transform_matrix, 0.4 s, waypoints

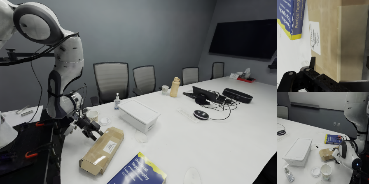R 429 -66 66, 50 -59 -63, -41 49 -77, 88. Camera 350 -624 648, 48 77 -42, 86 -50 6
matrix: -0.763 -0.406 0.503 0.429 -0.646 0.486 -0.589 -0.066 -0.006 -0.774 -0.633 0.066; gripper: 0.088

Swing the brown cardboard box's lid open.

matrix: -0.766 -0.408 0.496 0.442 -0.643 0.480 -0.597 -0.081 0.006 -0.777 -0.630 0.055
